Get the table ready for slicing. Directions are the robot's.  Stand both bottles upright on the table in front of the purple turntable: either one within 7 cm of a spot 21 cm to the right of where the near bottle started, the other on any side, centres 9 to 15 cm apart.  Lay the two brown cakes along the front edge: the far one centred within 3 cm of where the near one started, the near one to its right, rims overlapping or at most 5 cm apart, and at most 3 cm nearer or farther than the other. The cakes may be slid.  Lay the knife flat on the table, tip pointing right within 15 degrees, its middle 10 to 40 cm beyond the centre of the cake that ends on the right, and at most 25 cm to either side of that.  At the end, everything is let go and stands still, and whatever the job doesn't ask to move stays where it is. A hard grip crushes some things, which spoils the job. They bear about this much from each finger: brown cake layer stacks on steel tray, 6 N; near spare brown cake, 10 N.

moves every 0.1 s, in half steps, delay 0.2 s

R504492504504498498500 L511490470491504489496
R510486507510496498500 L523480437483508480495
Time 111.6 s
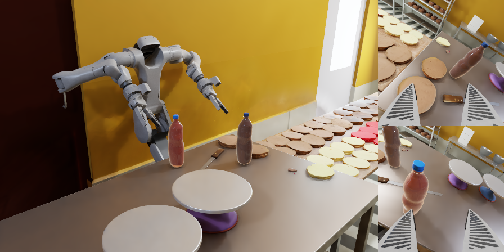C520 R455650649552566446458465416119e337613692 L552657732552560439456457421119e511592869

R517474511514492497492e498464479 L534468406477514468489
R523464513515488495492e499460477 L542458389475518459492
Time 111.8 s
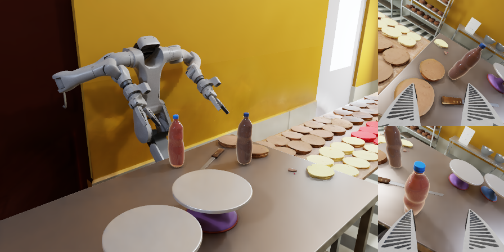C520 R456649650553567448458467415119e337612691 L553656729553555436452457423116e513594867

R529466524524484492488 L544454383479524454489
R535458524524484489492 L547446380484528453493
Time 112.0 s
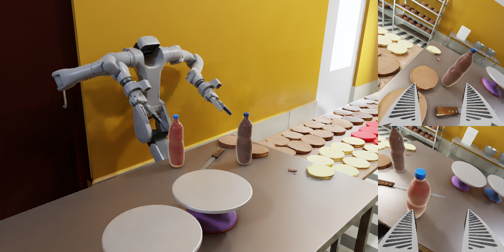C520 R458645650556568453461472413112e337609689 L556654719555544429444457429108e519597862

R540448518520484483487 L546446385488532451490e554526441
R542450519518484481492 L544444389491532451494e536534452
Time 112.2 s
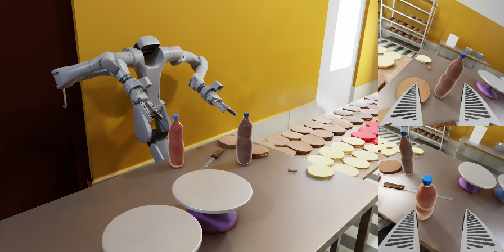C520 R461642654561570463465481408104e338607687 L560651708554531422432462438101e527600855

R537456512513488480490e497508506 L543448399496530453491
R534464510512490481495e494508513 L542446406499530453494
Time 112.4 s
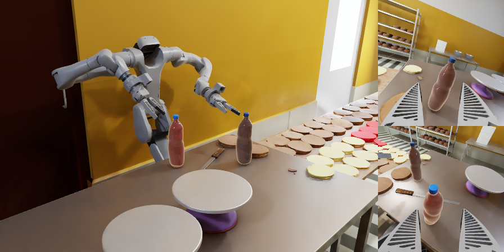C520 R466638657567569472470490405095e339608685 L563648696548520415419472448094e532602849

R523480510509494487495 L532456429501526463494e517522472
R516486506505496488500 L529464451500518473500e504530484
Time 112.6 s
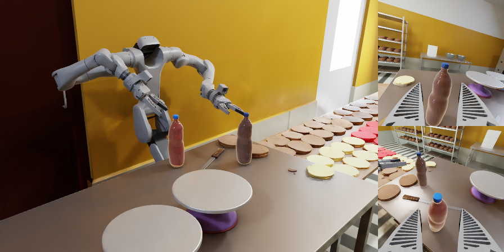C520 R470633658573565478474496403088e339609686 L566644687541513410411485457088e536604844

R510488501501498493500 L516484477499506489500
R506492500e496494502 L508492491
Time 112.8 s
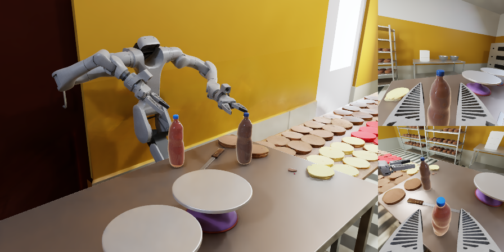C520 R472632659576563481476500403085e339610687 L569640680534509406406496466085e538606842

R503496500e497490500
hold
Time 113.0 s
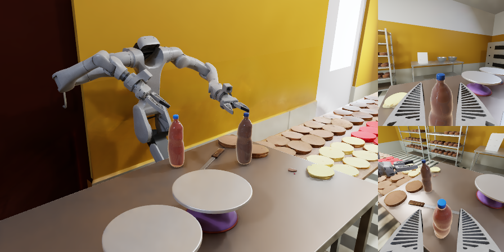C520 R472631659577561482477501403085e339611688 L570639678533508406406499467084e538608841

hold
hold
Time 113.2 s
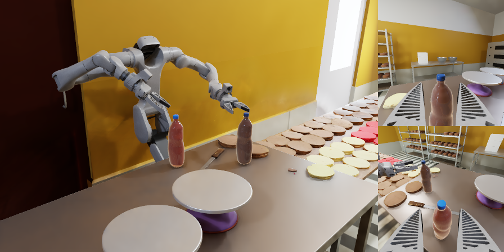C520 R473631659577561482476501403085e338610688 L570639678533508406406499467084e538608841

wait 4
R520514493500500500493 L509502478500500500493
R538530488500500500493 L515502457500500500493
R550540486500500500488 L530490438497500497488
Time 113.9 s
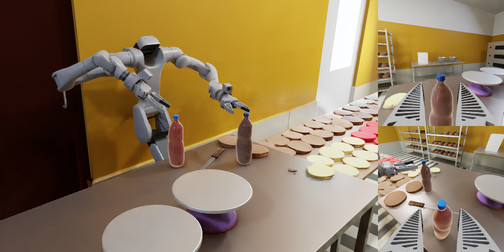C520 R473631659577561482477501403083e339610687 L570640677533508406406499467082e538609840

R556544486500500500492 L532484429497500497492
R552540488500500500490 L532482435497500497490
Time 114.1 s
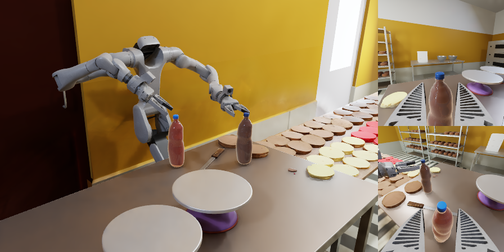C520 R478635658577561482477501403075e340609685 L571641673533509406406499467075e539613836

R546534488500500500494 L528480442497500497494
R525520490500500500460 L518488468499500499460
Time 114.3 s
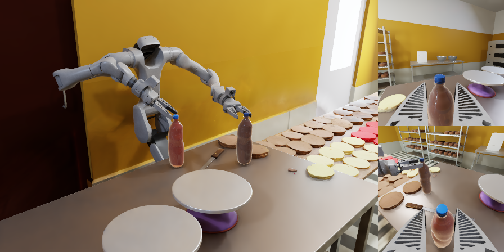C520 R483639657577561482477501403067e341608683 L574641666532509406405499467067e540617831

R508508494500500500460 L508492488500500500460
R500506497501500501460 L501500499500500500460
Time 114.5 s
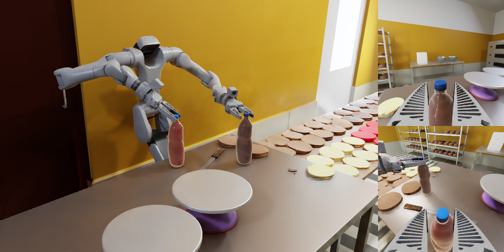C520 R487642656578561482477501403052e343606680 L576640661533508406405500467053e542620827

R499504501501500501472 L503502500499500501472
R497504503501500501472 L501502501499500501472
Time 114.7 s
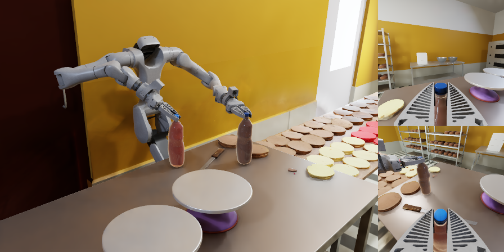C520 R488642655578560482477501403029e343606680 L576639661533508406405500467028e542620826

R497506503501500501472 L501502501500500500472
R497486503 L500482500
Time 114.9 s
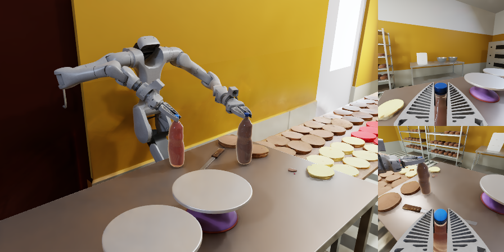C520 R488642655578560482477501403029e343606680 L577639660533508406405499467028e542620826

R497466503 L500462500
R501446499 L503442500
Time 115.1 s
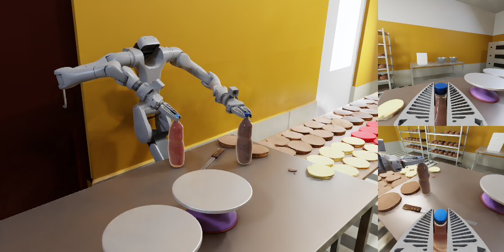C520 R488642655577561482477501403029e344605679 L576639660532508406405499467028e542620826

R504434490 L503422500
R504456490 L503440500
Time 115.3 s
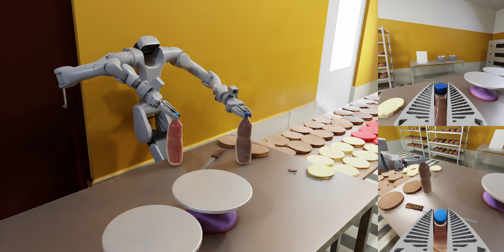C520 R487639657577562484478502403029e344604678 L576638661532510406405499467028e542619827

R504480493e508504491 L501466499
R503490494e507508495 L501482499
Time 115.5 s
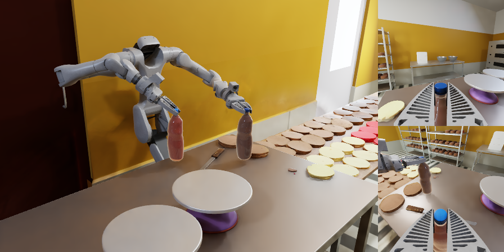C520 R487634656577562483477502403029e345602676 L576633661532510406405499467028e543617827

R504486490 L501480499
R502490491 L501480499
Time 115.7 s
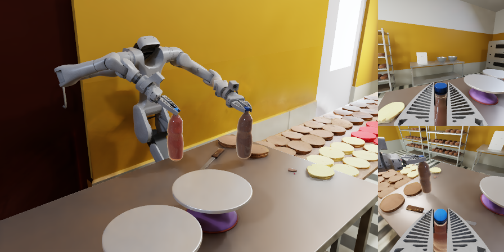C520 R487634657576562483478501403029e346602675 L576632661532510406405500467028e543616827

R501492493 L501480499
R503492494 L501484499
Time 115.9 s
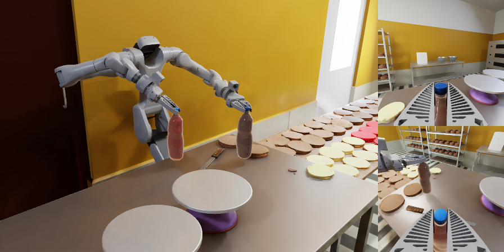C520 R487633656577562483478501403029e346603675 L576632661532510406405500467028e544616827

R503492497 L503488500
R501496499 L503492500
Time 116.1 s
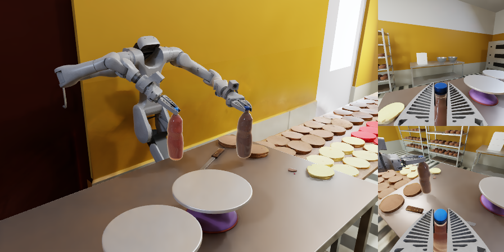C520 R487633656577562483477501403029e346603675 L576631661532509406405500468028e544616827

L500496500
hold
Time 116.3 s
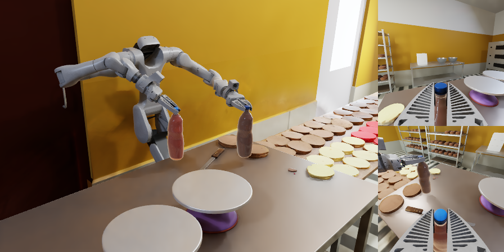C520 R487633655577562483477501403029e346603675 L577630661532508406405500467028e544616827

hold
hold
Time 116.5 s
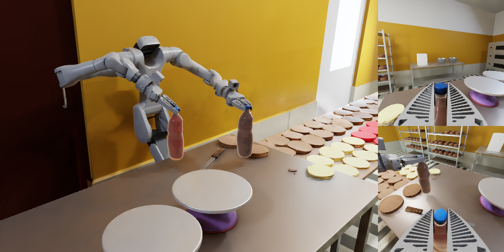C520 R487632655577561482477501403029e346603675 L577630661533508406405500467028e544616827

hold
R488500486500502500490 L480500495500504500490
R475500471500504500490 L460500488500508500490
R451500444500508500490 L424502479500516500490
R434502427499510501490 L400504474500522500490
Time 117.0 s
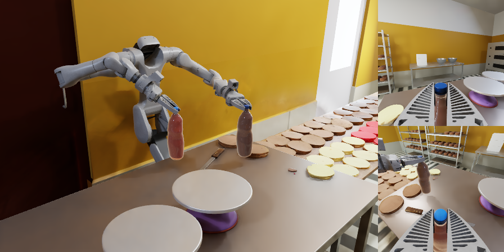C520 R486632654577561482477502403029e346604676 L575629660531508405405499469028e544616827

R420502413500512500490 L382502469501524499490
R414502408501514501490 L377502466501526499490
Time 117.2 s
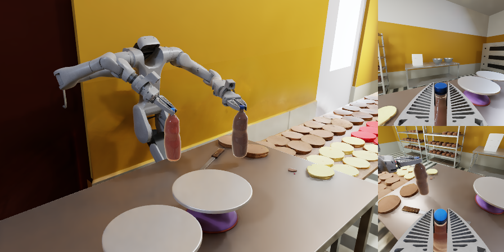C520 R481632649577561480474501403029e344607679 L567629658526508404403499474028e544617826

R411502405501514501490 L372498465500528500490
R411504405500512500490 L372498465500528500490
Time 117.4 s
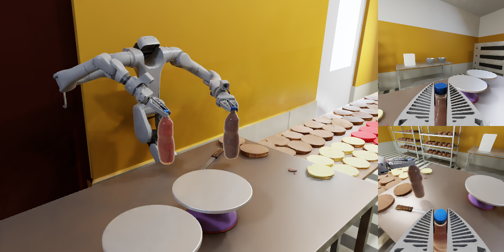C520 R474632640576561477471501404029e343610682 L555630655517508402402499483028e544618825

R420506419501512499490e473496535 L372498465499526499490
R430510431503512500490e469480531 L372496465499526499490
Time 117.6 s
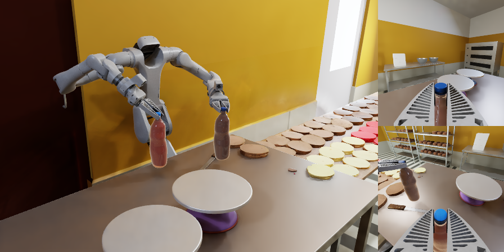C520 R465632630575561473467500406029e341613685 L542630651507508401400499492028e544620822

R451532456504506501490 L370496465500528500490
R465540473504504501490 L370494465500528500490
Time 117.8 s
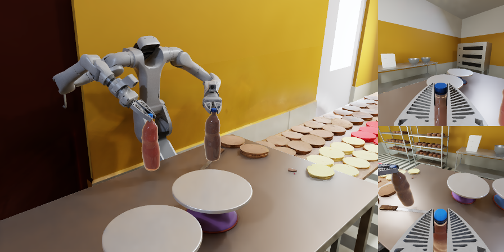C520 R457631621574560470462500407029e339613688 L529630648499508400400499501028e544622818

R485542489 L372494465499528499490
R496546499 L375494465499526499490
